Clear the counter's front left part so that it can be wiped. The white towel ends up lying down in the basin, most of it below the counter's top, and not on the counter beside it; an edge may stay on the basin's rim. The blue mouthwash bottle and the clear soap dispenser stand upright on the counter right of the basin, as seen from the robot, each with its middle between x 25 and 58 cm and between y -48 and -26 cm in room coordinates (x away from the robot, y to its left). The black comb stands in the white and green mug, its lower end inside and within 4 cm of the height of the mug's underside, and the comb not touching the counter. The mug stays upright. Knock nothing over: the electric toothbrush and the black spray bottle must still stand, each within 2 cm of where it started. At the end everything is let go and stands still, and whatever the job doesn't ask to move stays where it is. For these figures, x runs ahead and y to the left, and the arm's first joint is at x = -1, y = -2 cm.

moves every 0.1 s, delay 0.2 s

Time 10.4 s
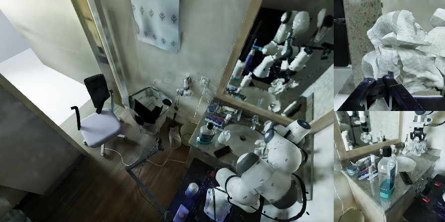C554 R681767350501600498549501587055e592663280

R478502543502483501490
R477506546503481502490
R476510547503480502490
R481512540502482502490
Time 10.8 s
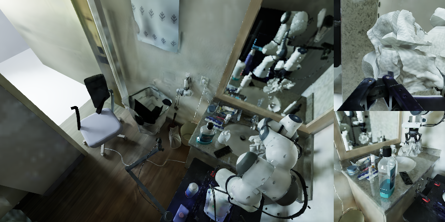C554 R675767360501600498536502593055e593662282

R482519537502483502490
R483524535502484502490
R486524530502486502490
R487531526502491502490
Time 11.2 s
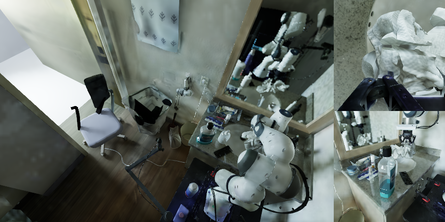C554 R669771371501600498519502598055e596662286

R489536523502495502490
R489542521502497501490
R491533515
R492536510
